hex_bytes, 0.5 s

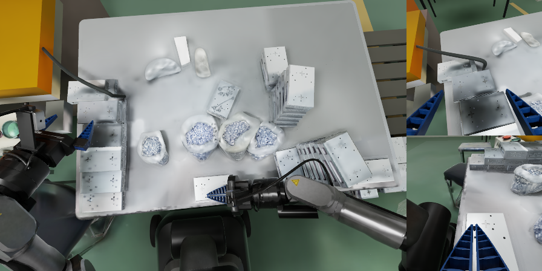R 33 702 -79, -88 47 -10, -12 -1 99, 4. L -362 549 138, 12 59 80, 99 2 -16, 101. Camera 754, 1 98 18, 100 -1 0

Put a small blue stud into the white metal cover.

7DE7D183C7FA7FD7FFFFF800800800800800800000
